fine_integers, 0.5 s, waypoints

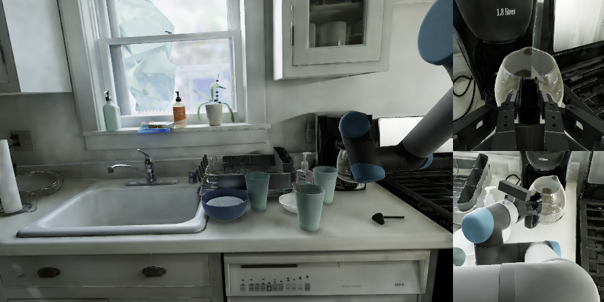R 674 -256 194, 48 -76 -45, -84 -54 1, 27. Camera 61 629 426, 86 -47 -22, -49 -87 -5
67363,-25613,19365,20271,-11043,12479,2689

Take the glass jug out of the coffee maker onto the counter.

57607,-23090,17669,20255,-11040,12578,31
